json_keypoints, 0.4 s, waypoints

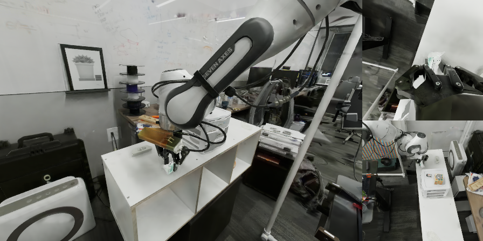R 624 254 315, -1 -1 -100, 94 35 -1, 38. Camera 267 523 687, 70 -60 -38, -63 -77 6
{"arm": {"points": [625.3, 254.6, 434.5, 596.7, 243.8, 315.0, 650.7, 264.2, 314.1]}}

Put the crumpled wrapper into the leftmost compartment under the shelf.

{"arm": {"points": [628.5, 255.2, 432.7, 618.6, 251.4, 312.8, 637.5, 258.9, 312.7]}}
